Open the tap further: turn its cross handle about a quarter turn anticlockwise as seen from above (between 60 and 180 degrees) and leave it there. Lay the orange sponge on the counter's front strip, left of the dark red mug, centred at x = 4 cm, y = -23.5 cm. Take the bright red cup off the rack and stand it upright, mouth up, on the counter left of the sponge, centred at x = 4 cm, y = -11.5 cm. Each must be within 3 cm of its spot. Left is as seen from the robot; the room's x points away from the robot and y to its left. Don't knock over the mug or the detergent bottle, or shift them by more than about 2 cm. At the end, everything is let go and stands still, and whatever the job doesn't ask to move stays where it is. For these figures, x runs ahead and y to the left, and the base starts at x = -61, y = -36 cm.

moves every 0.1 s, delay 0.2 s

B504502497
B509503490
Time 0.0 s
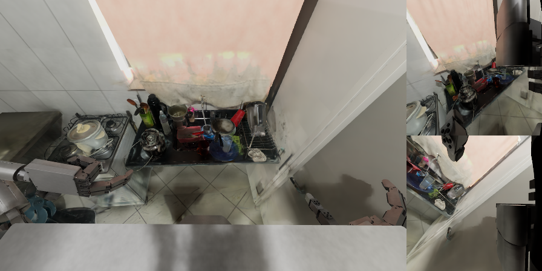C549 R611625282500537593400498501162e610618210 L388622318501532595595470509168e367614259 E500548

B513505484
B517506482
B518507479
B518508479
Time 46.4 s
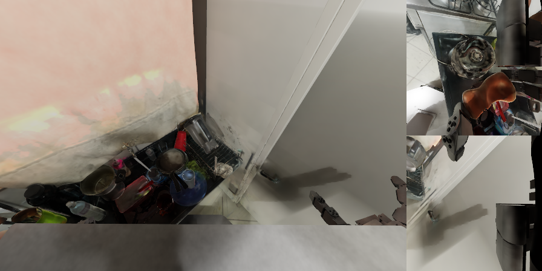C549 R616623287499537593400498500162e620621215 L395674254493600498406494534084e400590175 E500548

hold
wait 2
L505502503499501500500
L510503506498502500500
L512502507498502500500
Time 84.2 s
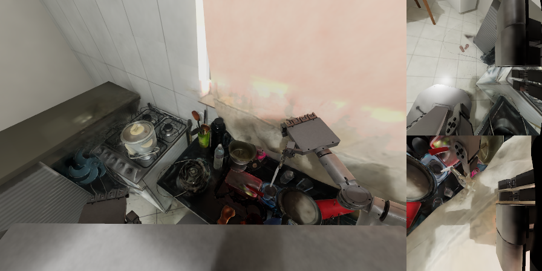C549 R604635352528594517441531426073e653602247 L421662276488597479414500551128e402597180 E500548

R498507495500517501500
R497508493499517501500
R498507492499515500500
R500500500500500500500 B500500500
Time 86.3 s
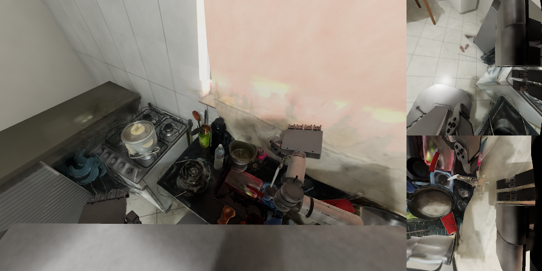C549 R605639348532595497408530474069e616619258 L419661279488597480414500552128e399597184 E500548

R498505501500508500500
R499504501500504500500
R499504501
R500505500500501500500
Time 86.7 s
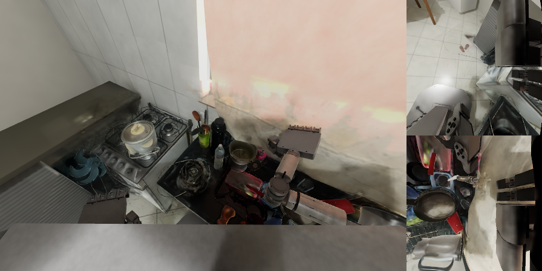C549 R604642348531595494406530485069e610619261 L419661279488597480414500552128e399597184 E500548

R500505500
R500504500
R500503500
R500503500
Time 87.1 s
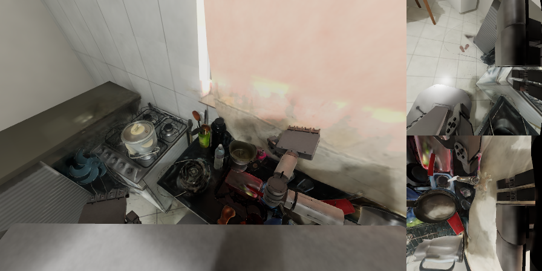C549 R605643348531595494406530486069e609619262 L419661279488597480414500552128e399597184 E500548

R500503500500501500495
R500502500500501500495
R500502500
R500503500
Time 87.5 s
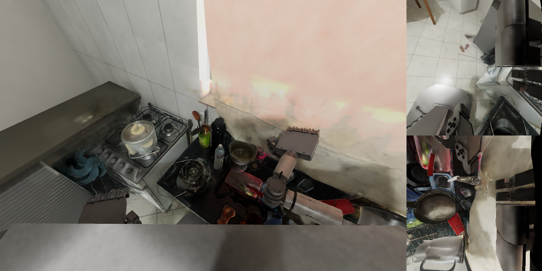C549 R604645348531595494406530486065e609619262 L419661279488597480414500552128e399597184 E500548

R500503500
R500502500
R500502500
R500503500
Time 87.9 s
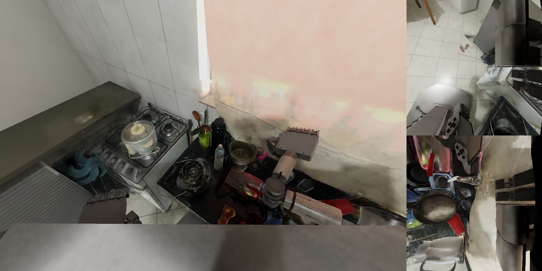C549 R605645349531595494406530487065e609619261 L419661279488597480414500552128e399597184 E500548

R500503499
R500502499
R500501500500500500485
R499501500500500500485
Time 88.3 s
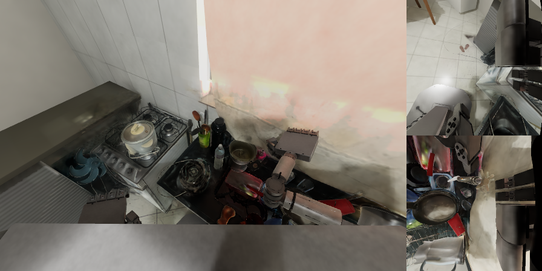C549 R605646348531595494405530487065e608619261 L419661279488597480414500552128e399597184 E500548

R499500500500500500482
R500500500500500500486
R500501500500500500495
hold
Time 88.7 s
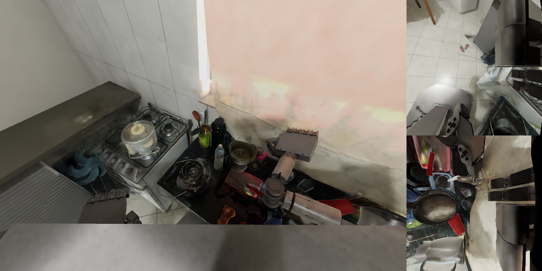C549 R605646348531595493406530487037e608619261 L419661279488597480414500552128e399597184 E500548

hold
hold
R500500500500493500500
R501500500500486500500
R503501499500485500500
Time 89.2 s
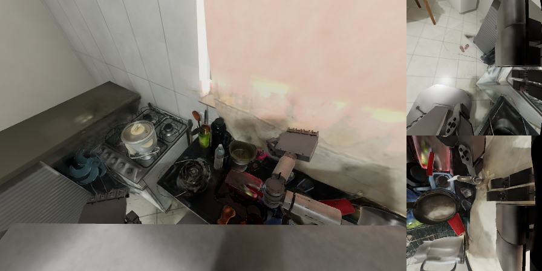C549 R604646348532595495406530482038e612619260 L419661279488597480414500552128e399597184 E500548

R504501498500485499500
R504501498500485499500
R504501499500485499500
R504501499500485499500
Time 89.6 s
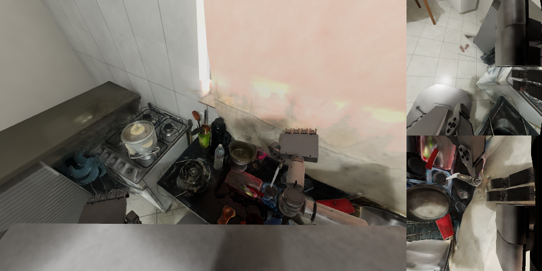C549 R605646348532595503413531461037e626618253 L419661279488597480414500552128e399597184 E500548

R505501499500486499500
R505500500500486499500
R504500500499485499500
R505501499500485499500
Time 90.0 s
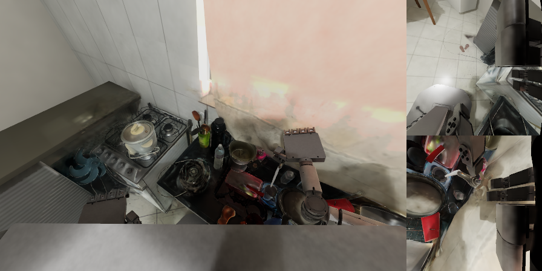C549 R605646348531595510425531441037e641611248 L419661279488597480414500552128e399597184 E500548

R506501499500485499500
R505500500500485499500
R505500500500485499500
R505500501500485498500
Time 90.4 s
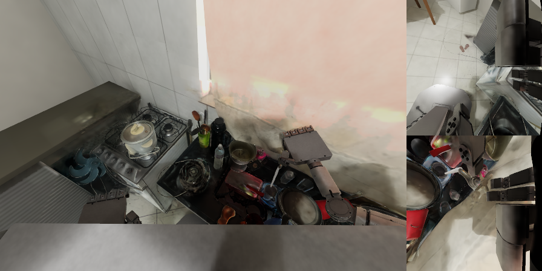C549 R605646348527595517441530425037e653601246 L419661279488597480414500552128e399597184 E500548

R506500501501485498500
R505499501501492498500
R505500502
hold
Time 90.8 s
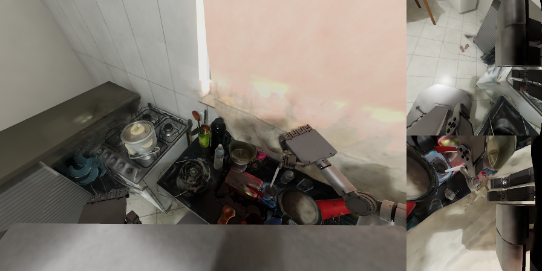C549 R605646348524595522458531415037e660592246 L419661279488597480414500552128e399597184 E500548

hold
hold
R500500500500506500500
R500500500500512500500
R497501499499513501500
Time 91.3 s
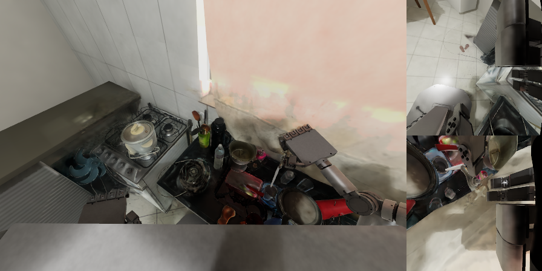C549 R605646348526594521455531416037e659594246 L419661279488597480414500552128e399597184 E500548

R496501499500513502500
R496499499500507501507
R496497499499501501507
R499494500500500501513
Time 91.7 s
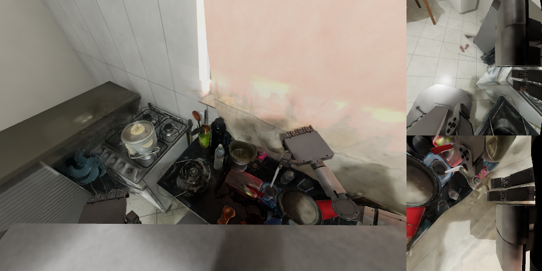C549 R605646348528595516441530425041e654601245 L419661279488597480414500552128e399597184 E500548

R500492500500500500510
R499486498500500500513
R498481497500500500510
R497473495500500500510
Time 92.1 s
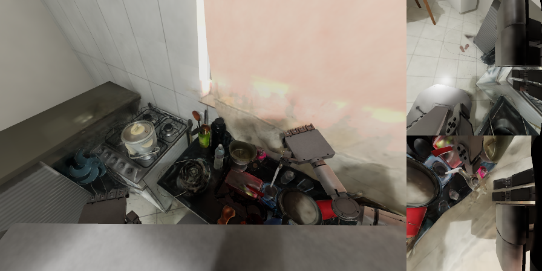C549 R605642348528595516441530425062e654601245 L419661279488597480414500552129e399597184 E500548

R495467493501500500507
R497481496
R499497499
hold
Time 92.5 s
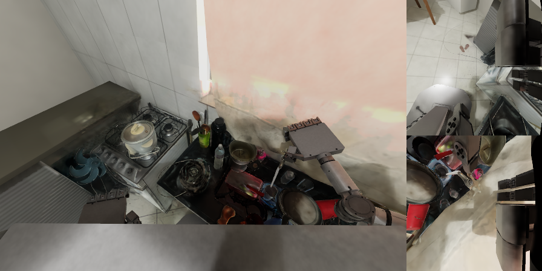C549 R603631346527595517441530425073e655600244 L419661279488597480414500552129e399597184 E500548

hold
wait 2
R504500496499500499504
R509500492499499497500
R510500490499499497500
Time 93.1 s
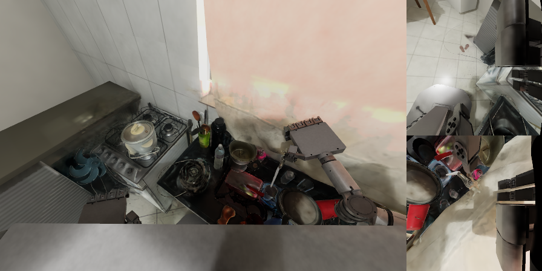C549 R604632345528595516441530425076e656599243 L419661279488597480414500552129e399597184 E500548

R510500490499499497500
R510500490499499497500
R511500490499499497500
R510500490499499497500
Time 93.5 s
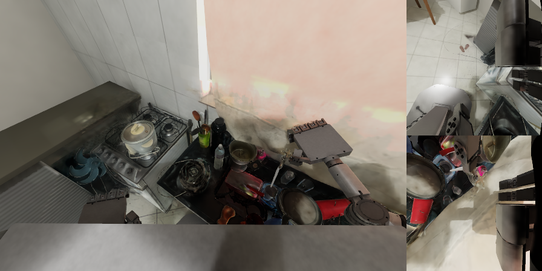C549 R608632340532593515443532424078e659595239 L419661279488597480414500552129e399597184 E500548

R510500490499500497500
R510501491499500497504
R510501491499499497500
R510500490499499497500
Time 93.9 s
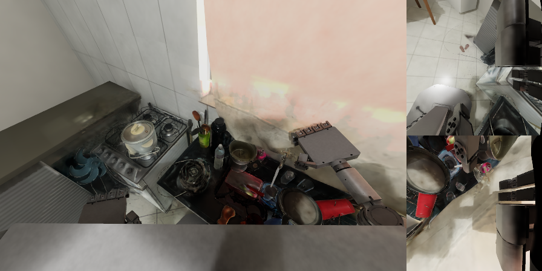C549 R612632336536592514446533423081e662590236 L419661279488597480414500552129e399597184 E500548

R511500490499499497500
R511501490499499497500
R511501490499499496500
R510501490499499497500
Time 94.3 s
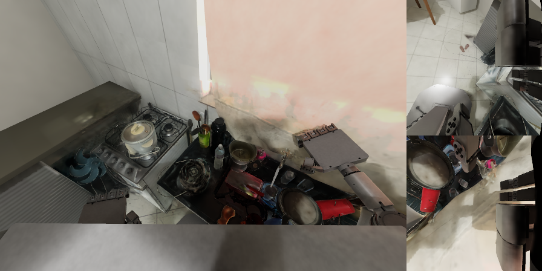C549 R617632332540591513448534422082e665584233 L419661279488597480414500552129e399597184 E500548

R509501491499500497500
R510502491498500496504
R509503490498499497500
R509503490499498496500
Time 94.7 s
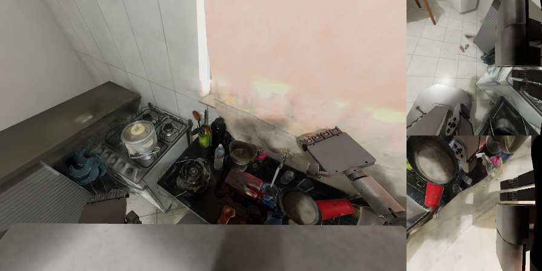C549 R620632328544589512451535420085e667578231 L419661279488597480414500552129e399597184 E500548

R510503491499499496500
R511503490499499496500
R510504490498499496500
R510504490498499496500
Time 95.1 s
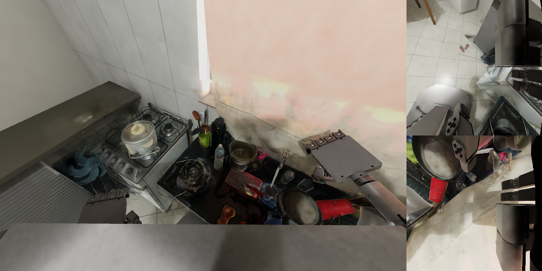C549 R624633324548587512454536419086e669572230 L419661279488597480414500552129e399597184 E500548

R505502494
R505504495499499497500
R507506492499499496500
R509507491499499495500
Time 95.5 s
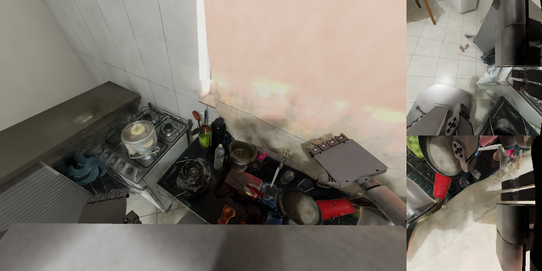C549 R627634321552585511457537417086e669567229 L419661279488597480414500552129e399597184 E500548

R509507491498499495500
R508507491498499496500
R508507491498498496500
R507506492498499496500
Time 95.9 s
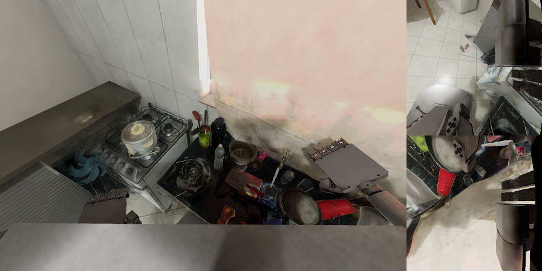C549 R631637317558581510461538416086e670565229 L419661279488597480414500552129e399597184 E500548

R507507493499499495500
R507509492499498495500
R507509492498499495500
R507509492498499495500
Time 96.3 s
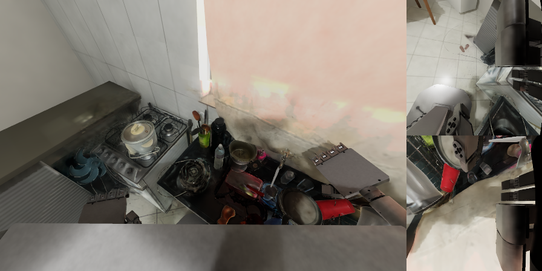C549 R634640313563577510466539414086e670563229 L419661279488597480414500552129e399597184 E500548

R507509492498498496500
R508510492498498495500
R507508494499499495500
R506508493498499496506
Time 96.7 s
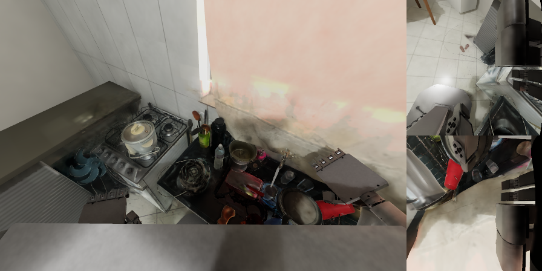C549 R637644310569572509471539412086e670562229 L419661279488597480414500552129e399597184 E500548

R507508492498499496506
R508509492498499495500
R507509492498498495500
R507509492499498495500
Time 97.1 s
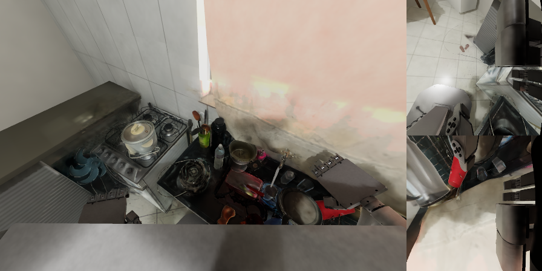C549 R640647307573567508475538411093e670563229 L419661279488597480414500552129e399597184 E500548

R508509492498499495500
R507508493498499496500
R506508494499499496500
R507509494499499496500
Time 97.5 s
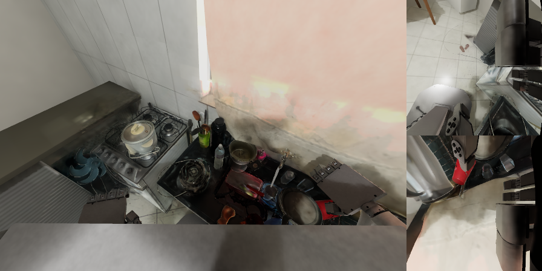C549 R644651304578562508480538410093e670563229 L419661279488597480414500552129e399597184 E500548

R507510494499499496500
R508510494498499496500
R508510494498499496500
R508509494499499496500
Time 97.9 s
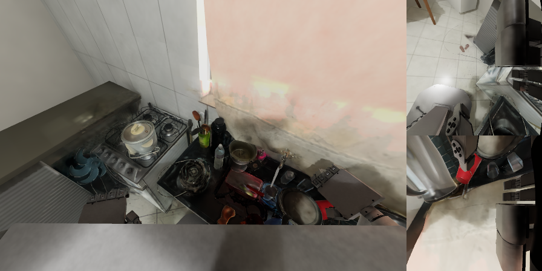C549 R647655301582557509484537409093e670565229 L419661279488597480414500552129e399597184 E500548

R506508495499499497500
R506509496499499498500
R506511496499499498500
R507511496499499497500
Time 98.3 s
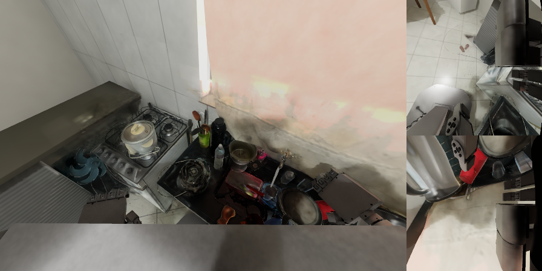C549 R650659299584553509487536408093e669566229 L419661279488597480414500552129e399597184 E500548

R507511497499499497500
R507511497
R507511497499500498500
R507510497499499497500
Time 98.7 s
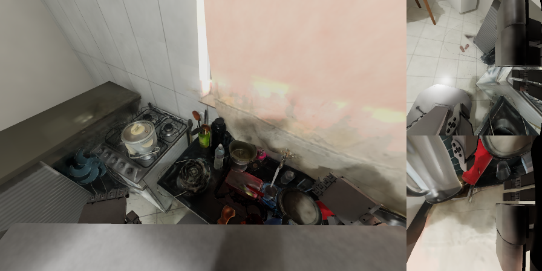C549 R653664297586550509490535407093e669569229 L419661279488597480414500552129e399597184 E500548

R505510498
R504510500
R504508500
R504507500
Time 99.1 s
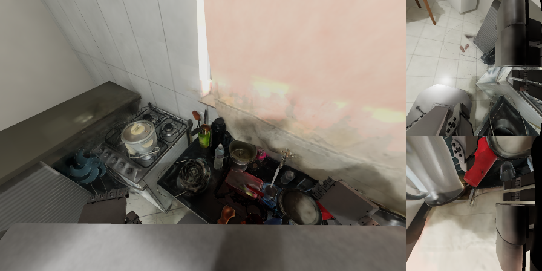C549 R656668296587548509491534407093e668572229 L419661279488597480414500552129e399597184 E500548

R503507500
R503506501
R503506501
R502505500
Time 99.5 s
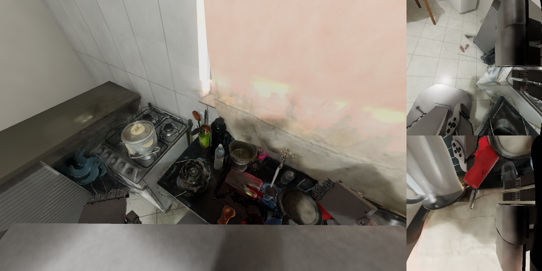C549 R657671296587548509491534407093e668574229 L419661279488597480414500552129e399597184 E500548

R502505500
R502504500
R501504500
R501504500
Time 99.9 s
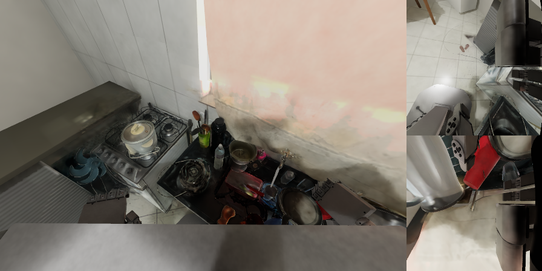C549 R658673296587548509491534406093e667575229 L419661279488597480414500552129e399597184 E500548

R502503500
R501503500
R501503500
R501502500
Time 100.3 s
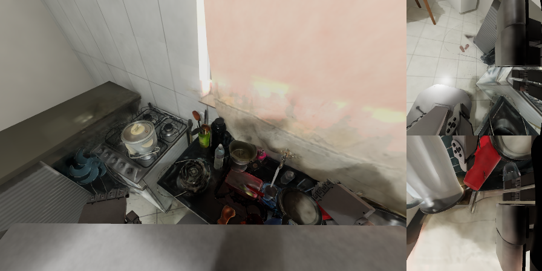C549 R659675296587548509491534406093e667576229 L419661279488597480414500552129e399597184 E500548

R501502500
R501502500
R501502500
R501502500
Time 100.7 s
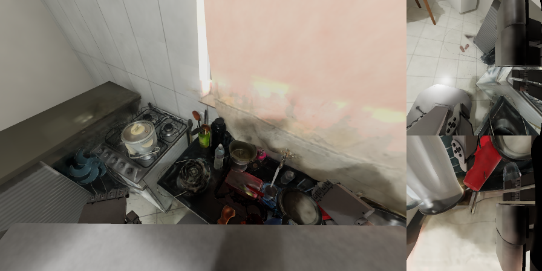C549 R659675296587548509491534406093e667577229 L419661279488597480414500552129e399597184 E500548

R501503500
R501503500
R501502500
R501502500
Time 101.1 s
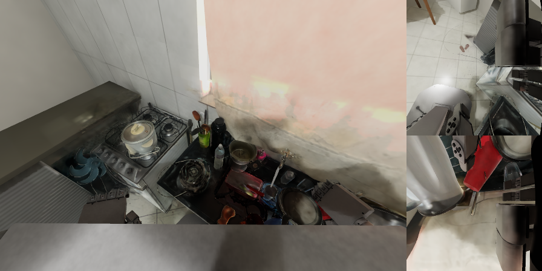C549 R660676296587548509491534406093e667578229 L419661279488597480414500552129e399597184 E500548

R500502500
hold
hold
hold
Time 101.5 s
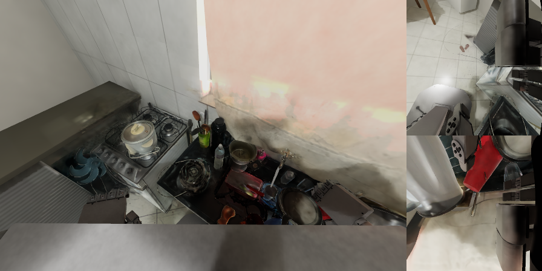C549 R660677297587548509491534406093e667578229 L419661279488597480414500552129e399597184 E500548

hold
R505505500500500499500
R509509500
R509510500500499499500
R508510500499499498500
R508509501
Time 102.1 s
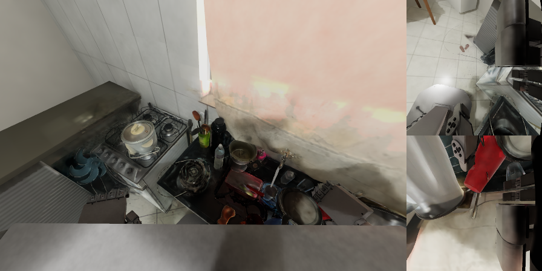C549 R663680296588547510492534406093e666580230 L419661279488597480414500552129e399597184 E500548

R508507501
R507507500
R506507501500500499500
R505506501
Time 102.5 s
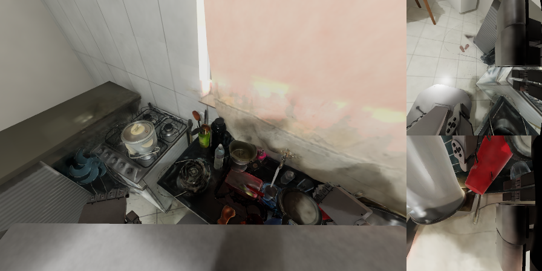C549 R666684297588546509493533406093e665582230 L419661279488597480414500552129e399597184 E500548

R503504500
R504503500
R505504500
R505504501500500499500
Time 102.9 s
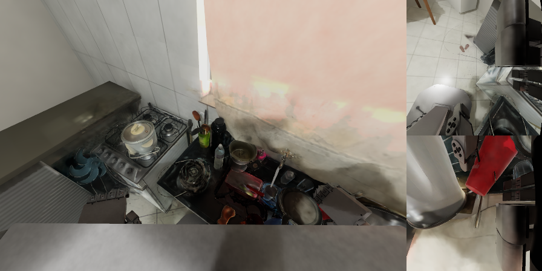C549 R668686297589545509493533406093e665584231 L419661279488597480414500552129e399597184 E500548

R504503501
R503503500
R503503500
R502502500
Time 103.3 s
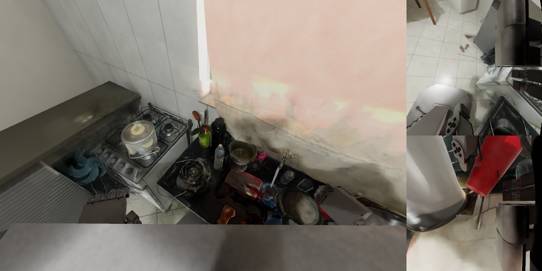C549 R670687297589545509493533406093e664585231 L419661279488597480414500552129e399597184 E500548

R502501501
R503502501
R503502500
R502501500
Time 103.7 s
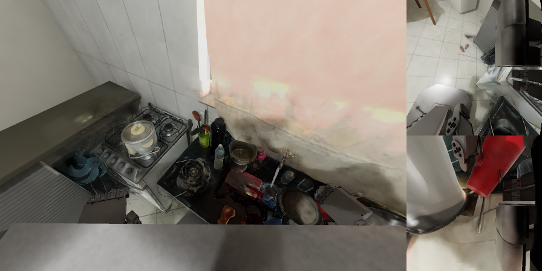C549 R672688297589545509493533406093e664586231 L419661279488597480414500552129e399597184 E500548

R502501500
R502502500
R501502500
R501501501
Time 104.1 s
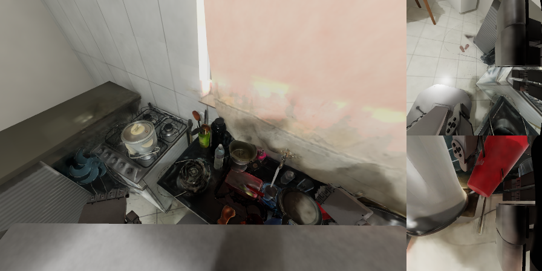C549 R673688297589545509493533406093e664586232 L419661279488597480414500552129e399597184 E500548

R502501501
R502501500
R501501500
R502502500
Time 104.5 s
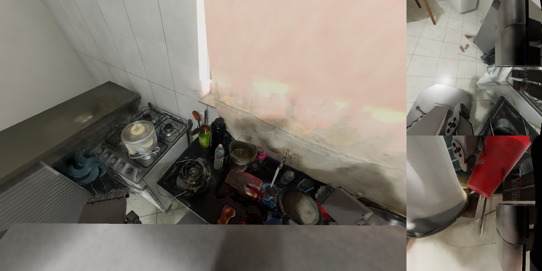C549 R673689297589545509493533406093e663587232 L419661279488597480414500552129e399597184 E500548

R502502500
R502501500
R501500500500499500479
R500500500500499500479
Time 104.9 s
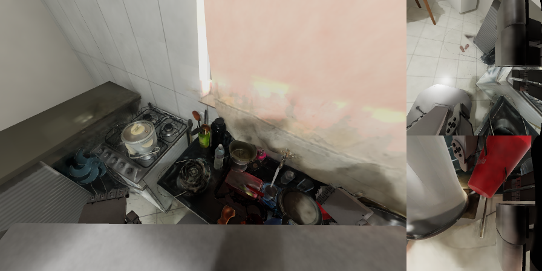C549 R674689297589545509493533406093e663587232 L419661279488597480414500552129e399597184 E500548

R500500500500500500495
hold
hold
hold
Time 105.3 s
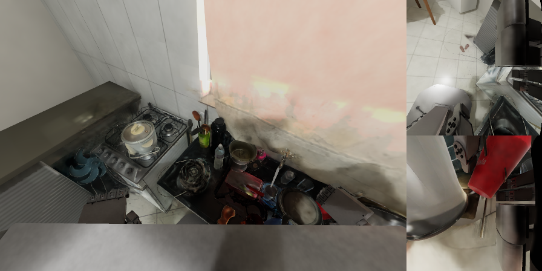C549 R674689297589545510494533406074e663587232 L419661279488597480414500552129e399597184 E500548

R500500500500500500468
R500500500500500500468
R500500500500500500484
R500501500500500500493
R500501500500500500494
